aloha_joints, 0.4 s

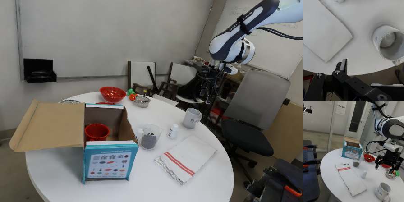R joints -26 39 -3 -103 1 141 102, 571 -319 205, 0 -1 -100, 76 -65 0, 84. Camera 253 491 490, 57 -71 -41, -68 -69 25
[-0.451, 0.675, -0.060, -1.796, 0.019, 2.464, 1.777, 1.00]

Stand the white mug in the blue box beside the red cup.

[-0.458, 0.887, -0.070, -1.596, 0.067, 2.470, 1.870, 1.00]
